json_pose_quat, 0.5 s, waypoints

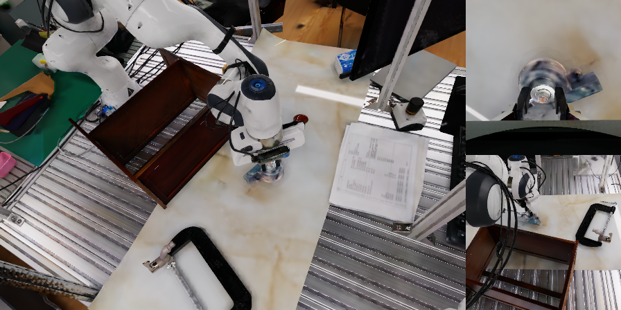R 649 -79 63, 2 1 -100, -76 -65 -2, 35. Camera 857 -437 795, -38 40 -84, 88 44 -19
{"arm": {"position": [0.649, -0.079, 0.063], "rotation": [0.007, -0.908, 0.420, -0.006], "gripper": 0.035}}

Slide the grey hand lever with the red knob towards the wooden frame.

{"arm": {"position": [0.649, -0.080, 0.038], "rotation": [-0.001, -0.913, 0.407, 0.000], "gripper": 0.056}}
